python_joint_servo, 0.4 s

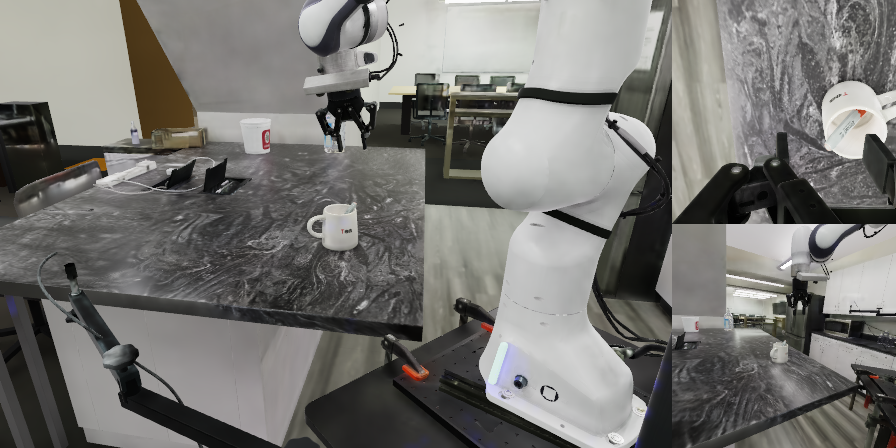R joints -7 3 1 -119 -13 119 50, 542 -90 298, -5 -17 -98, 76 64 -15, 54. Camera -264 569 524, 74 -56 -38, -60 -80 0
arm.servo_j([-0.114, 0.048, 0.026, -2.068, -0.219, 2.079, 0.864])
arm.gripper.move(0.054)

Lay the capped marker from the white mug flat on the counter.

arm.servo_j([-0.104, 0.244, 0.012, -1.921, -0.333, 2.121, 1.247])
arm.gripper.move(0.044)
